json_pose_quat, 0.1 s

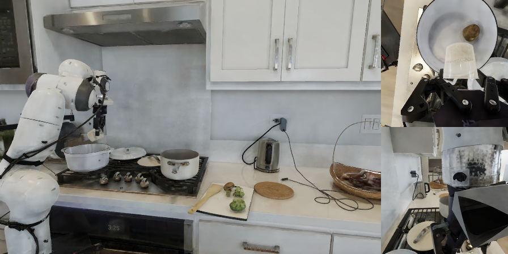R 340 553 234, -8 3 -100, 49 87 -1, 68. Camera 53 -810 489, 55 82 -16, 83 -55 0
{"arm": {"position": [0.340, 0.553, 0.234], "rotation": [0.041, -0.255, -0.966, -0.004], "gripper": 0.068}}

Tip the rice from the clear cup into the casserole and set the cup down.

{"arm": {"position": [0.307, 0.575, 0.198], "rotation": [0.136, -0.255, -0.957, -0.037], "gripper": 0.067}}
